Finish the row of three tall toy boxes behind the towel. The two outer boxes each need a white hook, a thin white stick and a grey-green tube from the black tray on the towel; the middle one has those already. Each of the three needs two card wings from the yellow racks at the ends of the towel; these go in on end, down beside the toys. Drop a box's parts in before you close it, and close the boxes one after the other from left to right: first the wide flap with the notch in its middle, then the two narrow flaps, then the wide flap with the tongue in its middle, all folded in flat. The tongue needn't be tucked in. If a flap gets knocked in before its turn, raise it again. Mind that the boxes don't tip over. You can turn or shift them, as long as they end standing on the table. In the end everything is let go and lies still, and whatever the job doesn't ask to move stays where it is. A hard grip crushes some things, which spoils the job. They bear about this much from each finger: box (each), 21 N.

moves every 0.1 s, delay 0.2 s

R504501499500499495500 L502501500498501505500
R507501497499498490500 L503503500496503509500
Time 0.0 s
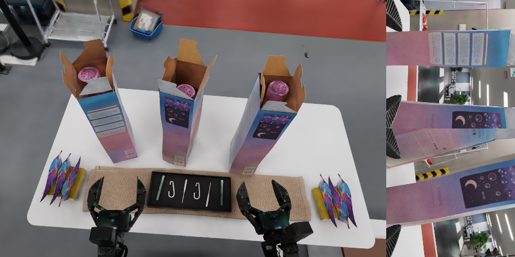C560 R557687321486507599597521512095e559667171 L456683321499498600600501501095e437669173

R513501495499496483494e544491496 L505502500495505515494e463498505
R516501494499495479494e556486497 L507503500493507520494e453497509
R516503493498493475490 L511501501492509523490
R518503492498493473492 L512500502492509524492
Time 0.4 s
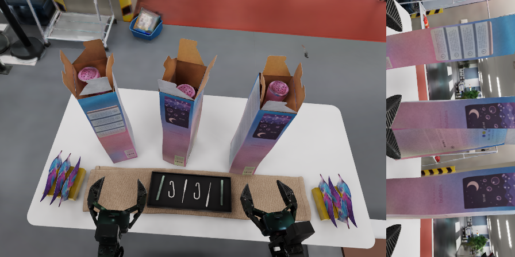C560 R561687319484512598599501516092e570664170 L457686321504508600597522494092e429669175

R521501492498494472491e543479498 L511500502492509525491
R521502492498494473493e541477499 L511500502492509524494
R519502492498493473491 L512500501492509524491
R520503492498493473493 L512501501492509524493
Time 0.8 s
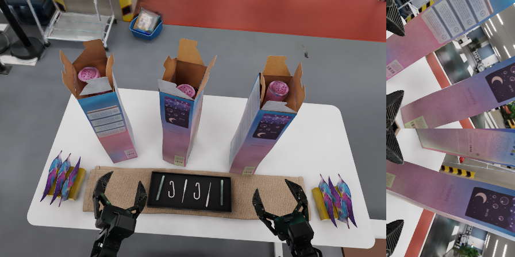C560 R569689316481522596590464526082e587657169 L460689321511524597581554478082e417669183

R520502492498493472491 L514501502492510524491
R521503491498493472494 L514501502492510524493e474500556
R520502491498492473491 L515501502493512524491
R521503491498492474494 L516501503494514523493
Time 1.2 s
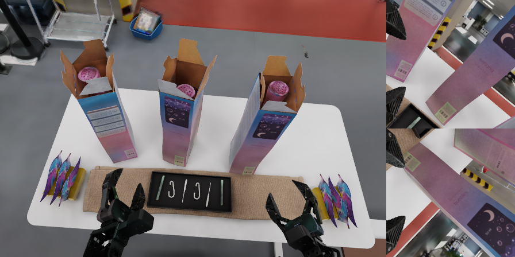C560 R577690313484533593566434535073e599648169 L463693321510540591553575461073e408669199

R521503492498491474491 L513504503494515523491
R521505491498490474493 L511507502493515524494
R522504491498489474491 L509507502494516524491
R523506491497489474493 L509507503495517523494e490486530
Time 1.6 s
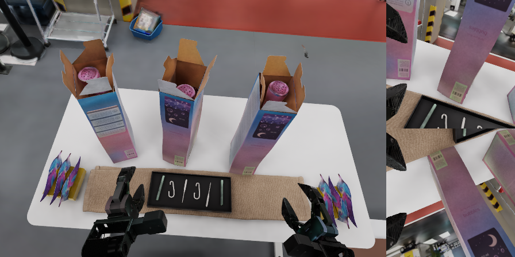C560 R586691310486541590532416543064e608638170 L468694321512553584517582446064e400665219

R523506491497488474491 L507508503495518523491e490486521
R522506491497488475493 L506510503494518522493
R524506491497487476490 L505508504494519521491
R524505491497486476493 L505507504495519520494
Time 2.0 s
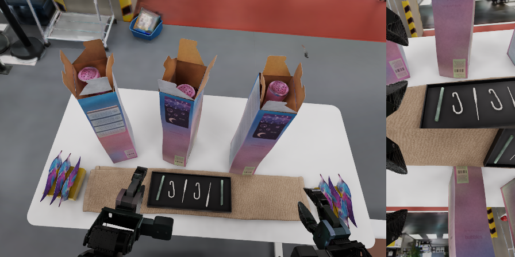C560 R594693306488550586492413549054e615627171 L472698320515564575476576440055e395658232

R526506491496485476490 L504507504495520519492
R525506490496485477493 L505508503495521518494
R526506491496485477490 L503506505495521518491
R525506491495484477493 L503507505495522517494
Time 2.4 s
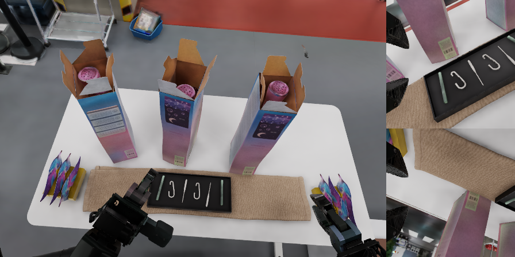C560 R603695302488558580454425547044e619618173 L476702320517574565440560447047e391650240

R525505492494483478490 L503505506495522516492
R525505492494483479493 L503505506495522516494
R525505493495483479490 L504506506495522516491
R524505493495483479493 L504506506495522516494
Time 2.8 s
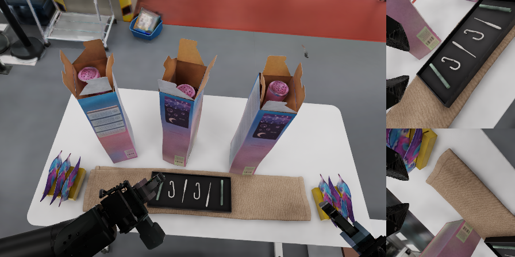C560 R612698298489568572423448537034e623611177 L478706320518584552414539467039e390642248

R524505493494482479491 L504506506494522516492
R524504493494482479493 L504506506494523515494
R522503494495484481491 L504506507495521514492e521492527
R519504494495485482494 L503506507496518514495e523494525
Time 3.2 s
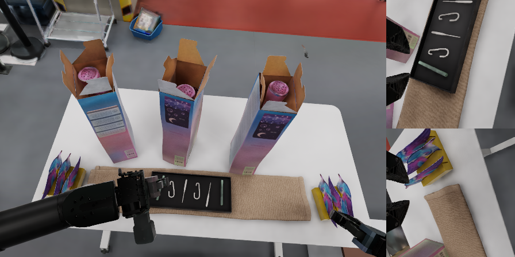C560 R622701294494577563404478518025e625606181 L481710319514591538401516497031e396637259

R515503495496488486494 L504504505496514510495
R510502497497491490500 L502503504497511508500
R505501498499496495500 L499502504499506505500
L499501502
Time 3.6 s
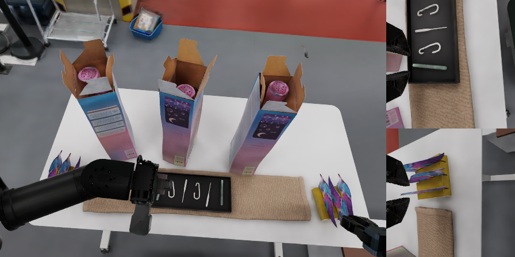C560 R628702292499582558400497502019e626603183 L483712320508595531401503517026e402635266

hold
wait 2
R500506505500497500500 L498510500
R499513511500494500500 L497519498
R499524510499494500500 L496532494
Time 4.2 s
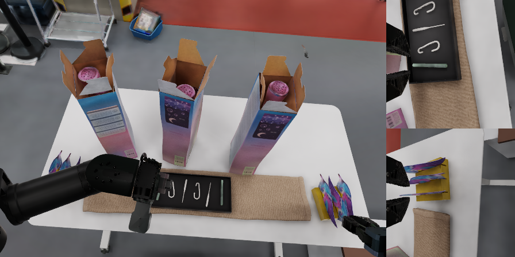C560 R629702293499582558400500499017e627603185 L483713321506595531402500520025e404634268

R499531507499495500500 L496539494
R499534502 L497534494
R499533499 L499524495
R500529498 L500513498
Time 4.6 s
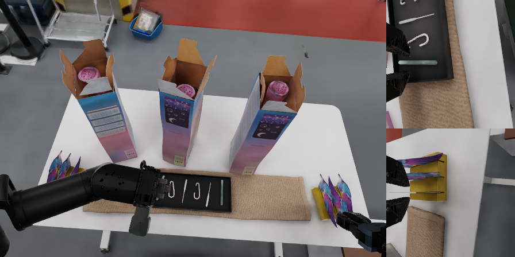C560 R629713296495582558400500492017e629605192 L481725320506595531402499521025e405638266

R500525498 L500508499
R500513499499500500482 L500503500499500500475
R500505499499500500482 L501501500499500500475
R501500501500501500488 L501500500500500499482
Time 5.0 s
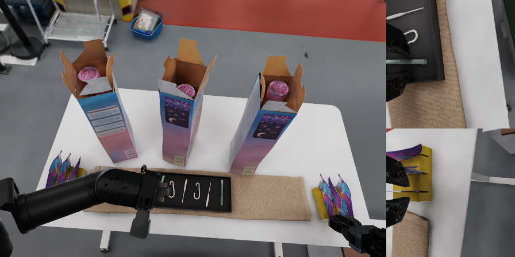C560 R628722295495582557400500492011e630607198 L481729320506595530402500520018e406639266

L500500500500500499494
L500500499500500500494
L501500499500500500494
hold
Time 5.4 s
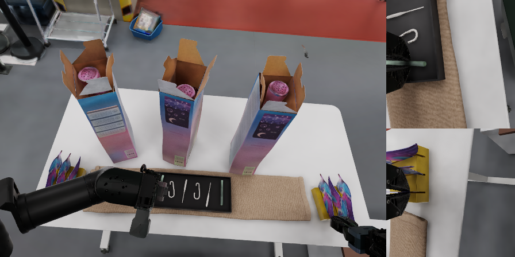C560 R629722295496582557400500492001e630607198 L481729320506595530402500520007e406639266

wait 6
R500492500 L500494500
R500485500 L500489500
R501476502 L500478502
R500473502 L499470502
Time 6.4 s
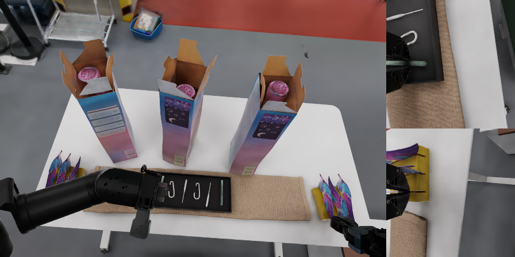C560 R629720295496583556400500493001e630606196 L481727319506595530402500520007e405638266

R500460503 L499458505500499498494
R500448503 L498452507499497497494
R499437507502497497499 L496445512498494495494
R498434509503494494499 L496442512497493493494
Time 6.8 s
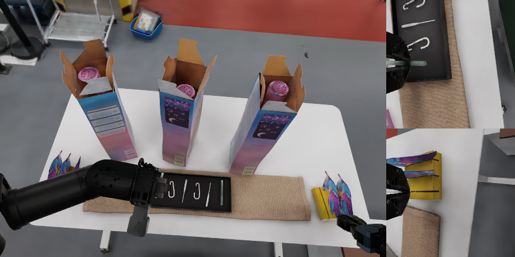C560 R628706295495583555400499493001e628604190 L481713319508596528402503518007e402634267

R492434513503487488499 L494440515496490491494
R489437515502482482499 L494440516495489490494
R484440517502480480499 L492440517495488490494
R483443517502479480499 L491441519495487490494e494487500
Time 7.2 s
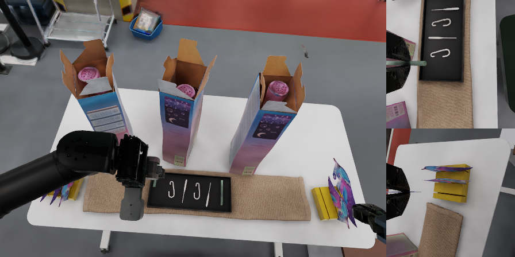C560 R627685297499583556403512480001e627601185 L481693321516596521401514507007e399627267

R483444516502479480499 L491441519494487490494e496488501
R483445516502480480499 L492442517494487490494
R483446516502480480499 L491441518495487490494
R483446515502479480499 L491441517494487490494
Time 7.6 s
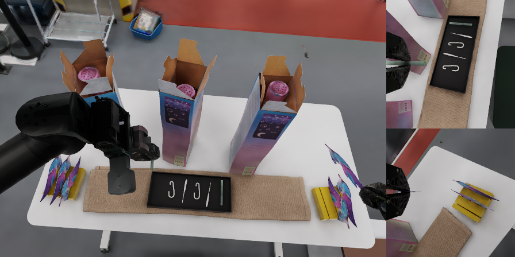C560 R621663303506582557420538454001e628597189 L479670326527595514405528488007e396621267

R483447514502480480499 L491441517494487490494
R483448513501480480499 L492441517494487490494
R482448514501480480499 L493441516494487490494
R483449514501480480499 L493440516494487489494e500474503
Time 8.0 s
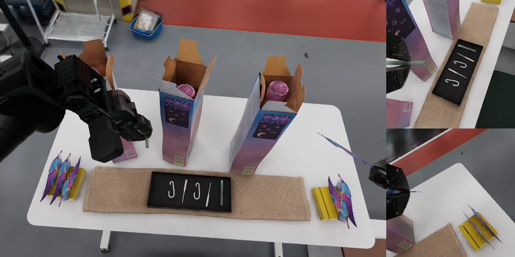C560 R614638310513578562455560434001e628591194 L476645331539592510415540467007e395613268

R483450513501480481499 L493440516494488489494e500472502
R486449513501480481499 L490441517494487490494
R487448514501481480499 L490443517493486489494
R487447515502481480499e497482510 L490442517493486488494
